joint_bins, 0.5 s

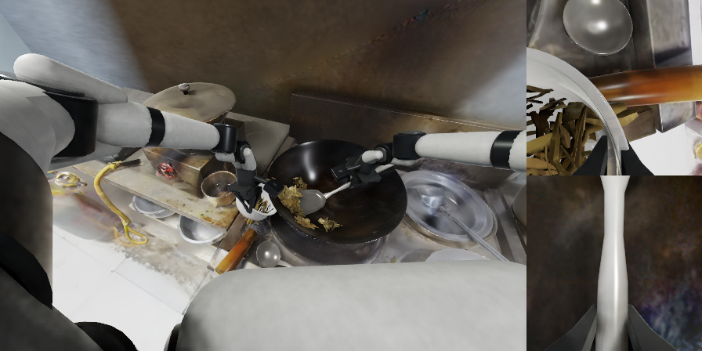R joints -55 53 -73 -84 -8 5 -50, 509 -251 142, 11 12 -99, 96 26 14, 15. L joints -75 31 -95 -82 14 4 -72, 400 100 175, -42 -2 -91, -76 55 34, 7. Torso joints 689. Base. Camera 65 55 678, 68 0 -73, -3 -100 -3

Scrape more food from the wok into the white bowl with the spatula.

128 128 128 127 129 129 129 0 128 128 128 128 128 129 129 0 128 128 128 128
